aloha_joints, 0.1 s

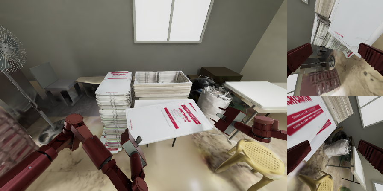R joints 11 19 -30 -111 4 41 36, 609 -542 167, 90 -6 -43, 35 -49 80, 92. L joints 8 97 24 -116 -27 125 -67, 427 74 160, 85 22 -48, -32 -50 -81, 92. Base. Head 0 34. Camera 93 0 698, 82 0 -58, 0 -100 0
[0.143, 1.688, 0.410, -2.030, -0.463, 2.188, -1.171, 1.00, 0.190, 0.337, -0.525, -1.934, 0.069, 0.708, 0.626, 1.00, 0.000, 0.000, 0.000, 0.001, 0.591]

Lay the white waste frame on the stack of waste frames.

[0.112, 1.810, 0.568, -1.937, -0.400, 2.157, -1.135, 0.99, 0.039, 0.231, -0.536, -1.974, -0.449, 0.670, 0.851, 1.00, 0.000, 0.000, -0.001, 0.000, 0.591]
